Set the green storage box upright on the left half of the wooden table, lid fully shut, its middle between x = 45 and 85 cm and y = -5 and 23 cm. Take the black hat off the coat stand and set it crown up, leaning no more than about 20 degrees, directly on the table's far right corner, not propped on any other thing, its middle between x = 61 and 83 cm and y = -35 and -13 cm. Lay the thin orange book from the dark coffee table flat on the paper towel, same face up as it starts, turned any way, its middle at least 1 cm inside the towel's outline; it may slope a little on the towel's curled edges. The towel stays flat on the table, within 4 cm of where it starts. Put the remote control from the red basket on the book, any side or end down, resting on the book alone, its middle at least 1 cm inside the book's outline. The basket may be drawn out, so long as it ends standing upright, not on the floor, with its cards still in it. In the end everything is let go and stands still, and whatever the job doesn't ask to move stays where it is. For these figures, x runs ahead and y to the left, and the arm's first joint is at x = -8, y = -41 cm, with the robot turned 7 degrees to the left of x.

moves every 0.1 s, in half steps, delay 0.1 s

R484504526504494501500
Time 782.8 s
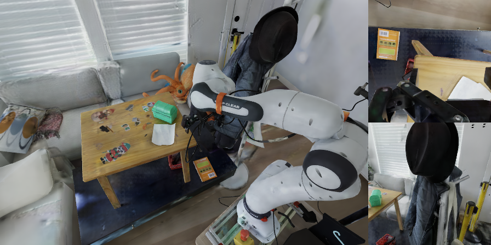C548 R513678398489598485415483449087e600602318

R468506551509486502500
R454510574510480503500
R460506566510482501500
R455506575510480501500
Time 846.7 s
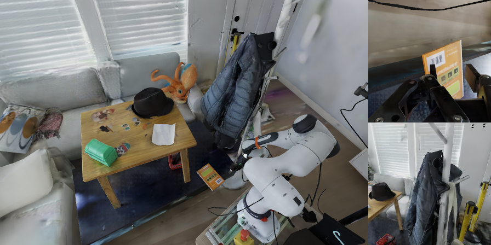C548 R588822414446577466430436467045e651671382

R523590532491534545500
R508582531492528538500
R490582528494520529500
R478576526496514523500
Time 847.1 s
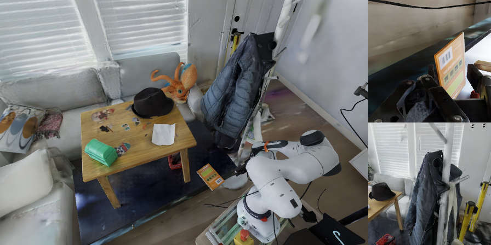C548 R595831415428563472440423479048e659688372

R474568522495510519500e466584529
R476560519496508515500e462568536
R483556514495506512500
R488554508495502506500
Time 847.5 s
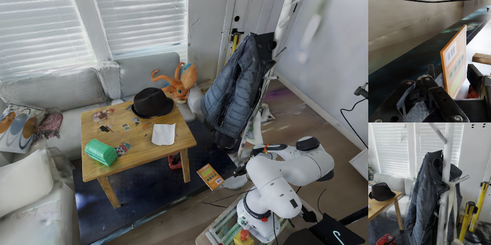C548 R593837417421556475447417482048e658698371

R491550505495502506500
R490548502495502503500e464534540
R490548499495502503500e461532543
R490548499495502503500
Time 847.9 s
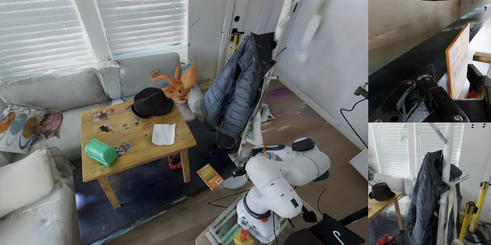C548 R592841418419553475450415482048e655702373

R492540501
R492534501
R493530499
R493526496
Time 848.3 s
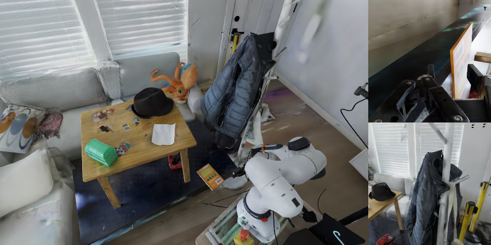C548 R592843418418552474451414483048e653704376

R493524496
R493524496
R493522496
R494518498
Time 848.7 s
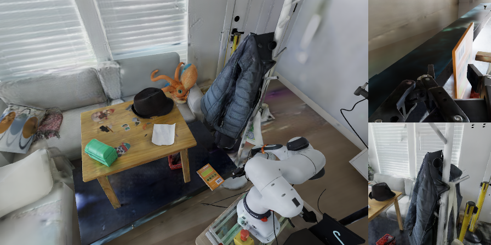C548 R592845418418551474451414484048e652705377

R497510500
hold
hold
R503496500
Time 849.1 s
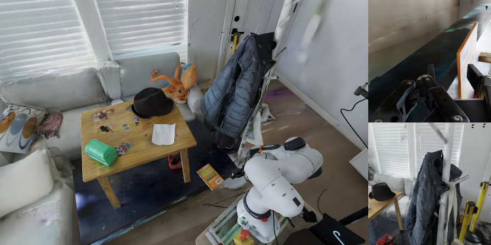C548 R591847418418551474451414485048e651706378

R501496498
R500496497
R500496497
R500496497
R498496499
R498496499
R498496499
R477498494
R453502487500504500500
R439506483
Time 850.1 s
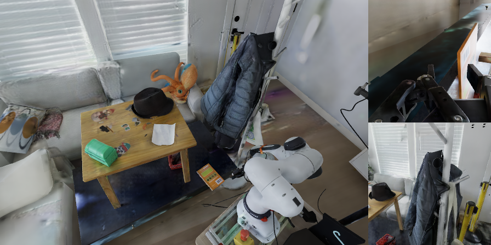C548 R590847417418551474451414485048e651706378

R433510483e486496520
R433512486e480496527
R436516486
R440518484
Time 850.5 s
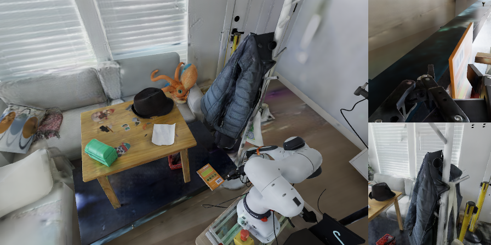C548 R581847415416549476453413486048e650707379

R440518484
R440518484e470500535
R440518484e468500535
R458518488
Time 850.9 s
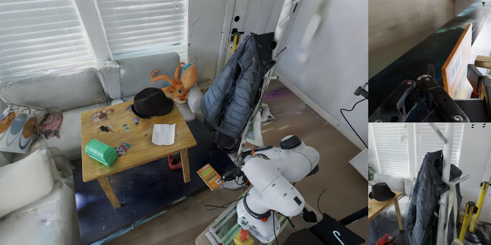C548 R572848412416549476453413486048e647707382

R475514492501498496500
R491510498
R499510502
R502510501501500496468
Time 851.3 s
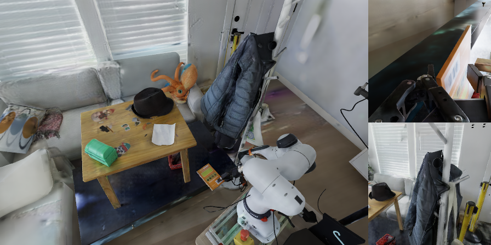C548 R568849411417549475453413486048e645707385

R500508503501500496468
R499506502501500496472
R497504500501498498482
R496502499501498498490
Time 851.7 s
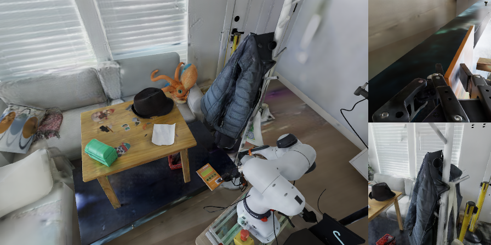C548 R568850411417550476452414486027e645707385

R497504500500498497491
R497504500500498497491
R500504500
R500506500
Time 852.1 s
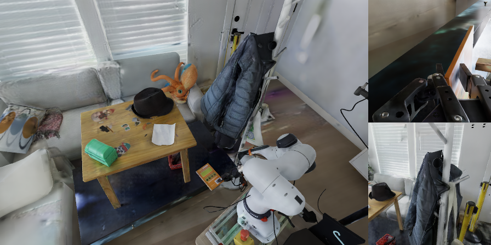C548 R568850411417550476452414485026e645707385

R503506500
R501506498
R501486498
R503468497
R501448498
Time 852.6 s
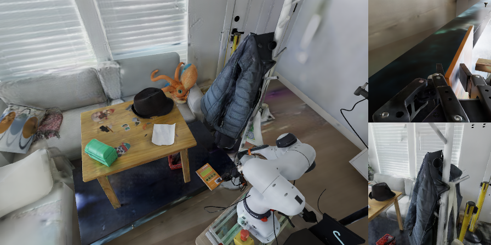C548 R568849411417551475452414485026e645706385

R501432498e513430513
R494416498498502499476e513416513
R487406497498504499479
R484400497500502497483
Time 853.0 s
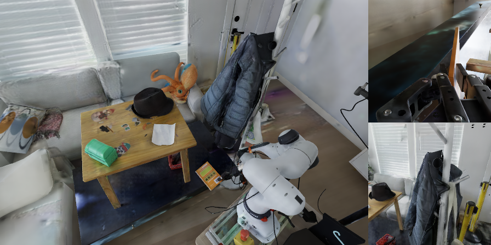C548 R566842410418551475452414485016e646699387

R481394495498502499485
R488376498498504499489
R497360500498504499492
R504380498497504500493
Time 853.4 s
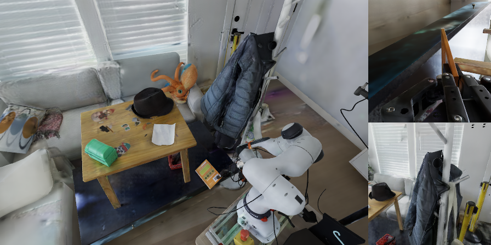C548 R562830410419552475450415484007e646688388

R505406497497504503493
R507438495496504505493
R505458497498506506493
R502468501496506507493
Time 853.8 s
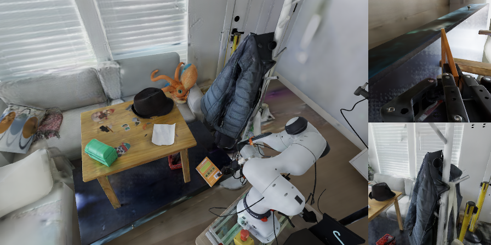C548 R563820409420554474449416483007e647678388

R500470503496506507493
R500472506498506506493
R502476504499504504493
R502484501
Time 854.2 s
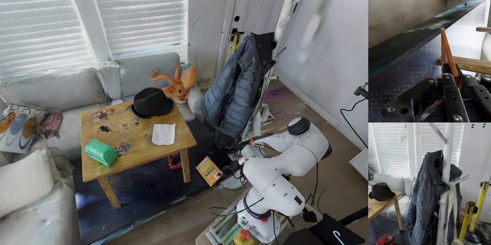C548 R563818409418552476450415485007e649677386

R501490498
hold
hold
R498504499
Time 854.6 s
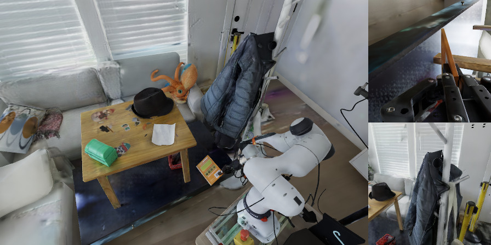C548 R563816409417551477451414486007e650676385

R498506499
R500506500
R500506500
R500506500
R500506500
R500506500
R503506500
R504506501
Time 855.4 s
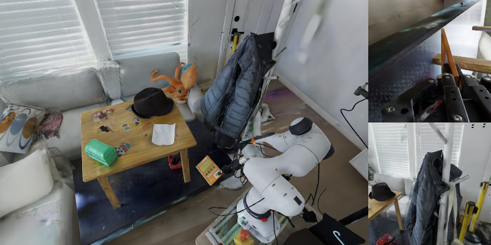C548 R562816409418551476451414486007e650676385

R504506501
R504504501
R503504500
hold
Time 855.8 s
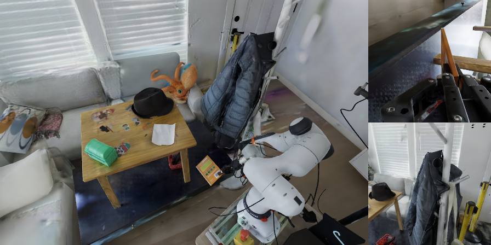C548 R563816409418551476451414486007e649675385

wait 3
R507454495497494497493
R515408489494488495493
R523364482492484491493
R529332475490480487493
R525364474492484488493
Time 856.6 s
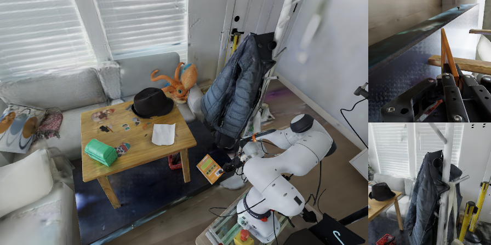C548 R564808410419552472450414486007e648668385

R527360465490482487493
R528358461490484487493
R526346459490482487493
R529332462492482485493
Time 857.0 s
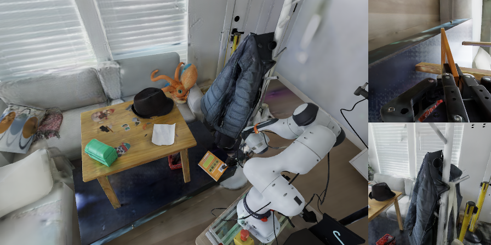C548 R567789408425554462447416485007e642647382

R531326460493480486493
R529324459493480486493e383332412
R523326460496480486493e366344408
R517328464497480487493
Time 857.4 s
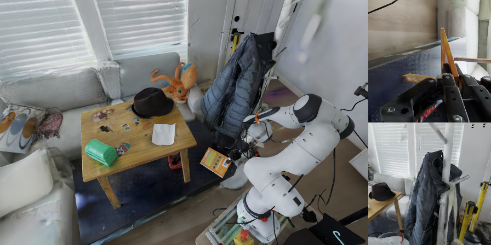C548 R570765405433556451445418482007e631627374

R508328465501478490493
R504332467502476491493
R500336469505474494493
R498338472508472496493
